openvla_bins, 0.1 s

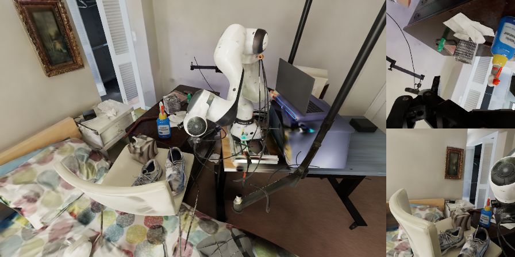R -12 -48 988, -7 -12 99, -89 46 -1, 84. Camera 902, 0 -79 -62

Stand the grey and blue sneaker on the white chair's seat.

done
